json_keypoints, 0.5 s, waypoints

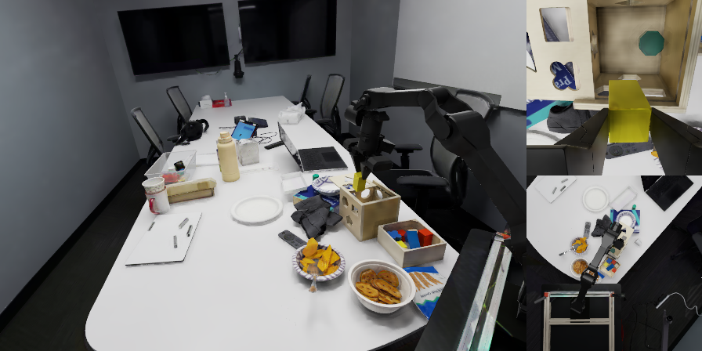R 449 -221 214, 13 0 -99, -84 53 -11, 26. Camera 83 550 602, 67 -62 -41, -71 -70 -10
{"arm": {"points": [433.3, -220.8, 333.0, 468.4, -233.3, 216.6, 429.9, -208.7, 211.4]}}

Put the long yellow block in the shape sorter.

{"arm": {"points": [439.8, -228.1, 261.3, 466.1, -236.4, 142.7, 431.9, -214.0, 140.6]}}
